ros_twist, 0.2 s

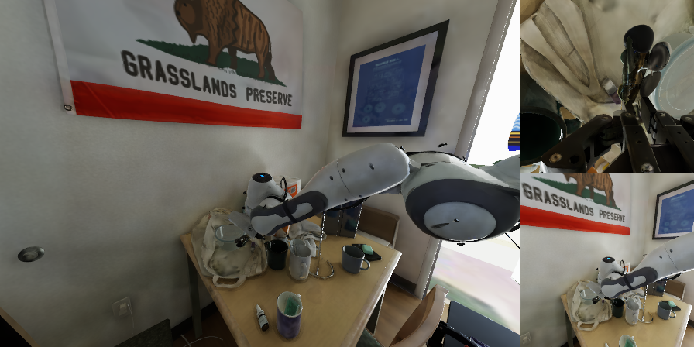R 820 193 145, 39 -12 -91, 89 32 34, 15. Camera 259 574 591, 77 -60 -22, -61 -79 2

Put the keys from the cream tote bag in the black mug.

twist: {linear: {x: -0.042, y: -0.046, z: 0.088}, angular: {x: -0.67, y: 0.10, z: 0.04}}
gripper: {position: 0.000}
